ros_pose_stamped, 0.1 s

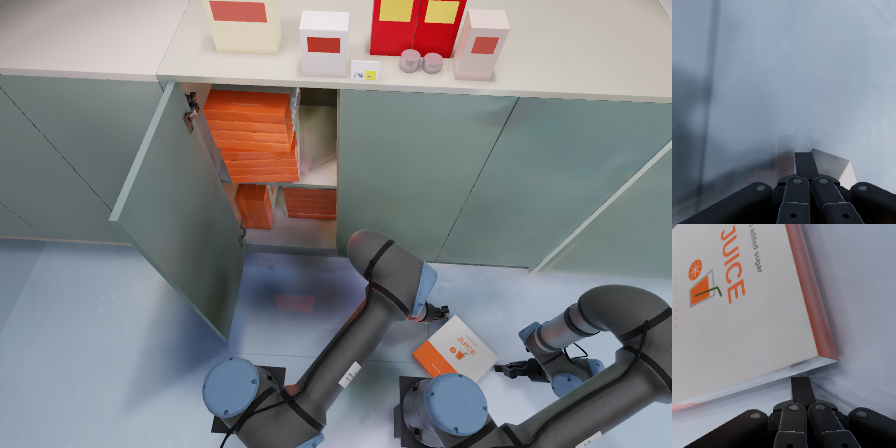R 195 -550 23, 13 66 -74, 43 -71 -55, 0. L 369 -376 22, 14 -72 -68, 14 -67 73, 0. Camera -111 7 1454, 51 3 -86, 7 -100 0
right_pose: {position: {x: 0.1953, y: -0.5502, z: 0.0233}, orientation: {x: -0.915, y: -0.184, z: -0.139, w: 0.330}}
right_gripper: {position: 0.0002}
left_pose: {position: {x: 0.3695, y: -0.3759, z: 0.0222}, orientation: {x: 0.913, y: 0.092, z: 0.039, w: 0.397}}
left_gripper: {position: 0.0003}

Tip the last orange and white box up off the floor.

right_pose: {position: {x: 0.1973, y: -0.5471, z: 0.0216}, orientation: {x: -0.915, y: -0.185, z: -0.138, w: 0.332}}
right_gripper: {position: 0.0000}
left_pose: {position: {x: 0.3673, y: -0.3791, z: 0.0231}, orientation: {x: 0.913, y: 0.091, z: 0.039, w: 0.397}}
left_gripper: {position: 0.0000}
